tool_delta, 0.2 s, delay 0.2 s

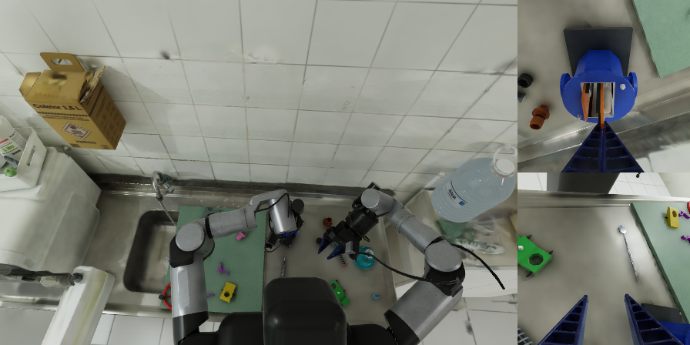R 229 1062 235, -56 65 -52, -83 -42 37, 42. L 96 1037 368, 13 97 22, -85 -1 53, 3. Camera 1170, -1 88 48, 100 1 0

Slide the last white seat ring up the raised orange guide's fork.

R500500500500500500499 L503499510500500500497
